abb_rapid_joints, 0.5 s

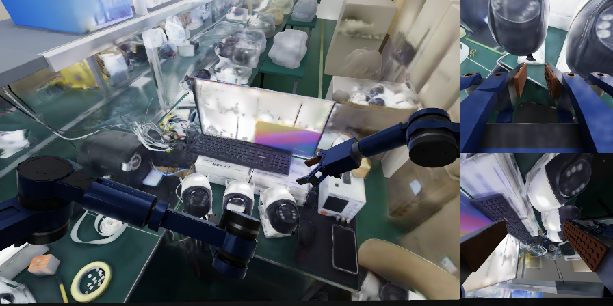R joints -12 15 -123 -94 -31 4, 463 -234 277, 31 49 -82, -85 52 -1, 75. L joints 17 105 -72 146 -94 64, 368 60 129, 63 20 -75, 20 -98 -9, 27. Torso joints 169. Base. Camera 22 -2 803, 71 -1 -70, -1 -100 0
T_ROB_R: MoveAbsJ [-12.4,14.8,-123.1,-93.8,-31.3,3.8], vmax, fine, tool0;
T_ROB_R: g_MoveTo 75.4;
T_ROB_L: MoveAbsJ [16.9,104.7,-72.1,145.7,-94.3,64.3], vmax, fine, tool0;
T_ROB_L: g_MoveTo 26.6;
Set_torso [168.6];
Set_base [0.0,0.0,0.0];

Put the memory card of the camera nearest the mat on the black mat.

T_ROB_L: MoveAbsJ [8.7,106.5,-52.2,119.4,-87.6,62.7], vmax, fine, tool0;
T_ROB_L: g_MoveTo 26.1;
